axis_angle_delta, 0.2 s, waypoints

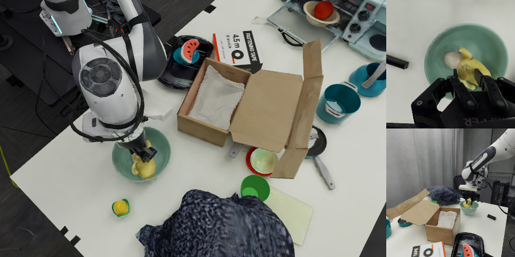R 638 -263 96, 1 -1 -100, 100 7 1, 40. Camera 925 -379 790, -28 35 -89, 78 63 0

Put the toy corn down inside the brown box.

position: 0.1 -0.2 1.6; rotation: -0.34 0.50 0.80 0.2; gripper: 3.9
